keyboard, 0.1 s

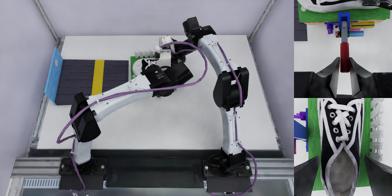R 86 800 636, -74 67 6, -7 -16 98, 86. L 43 749 471, -2 70 71, 100 -1 3, 19. Camera 955, -2 88 48, 100 2 0

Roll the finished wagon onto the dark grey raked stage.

L> x1
